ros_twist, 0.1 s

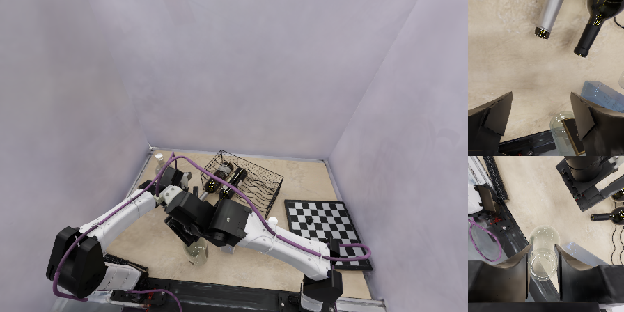R 133 119 303, 34 60 -73, 87 -49 1, 33. L 285 184 129, 39 -24 -89, -3 -97 24, 87. Camera -94 -27 873, 70 3 -72, 8 -100 3

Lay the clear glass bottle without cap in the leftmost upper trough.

right_twist: {linear: {x: 0.000, y: 0.000, z: 0.000}, angular: {x: 0.00, y: 0.00, z: 0.00}}
right_gripper: {position: 0.000}
left_twist: {linear: {x: -0.073, y: 0.000, z: 0.024}, angular: {x: -0.21, y: 0.53, z: 0.39}}
left_gripper: {position: 0.088}
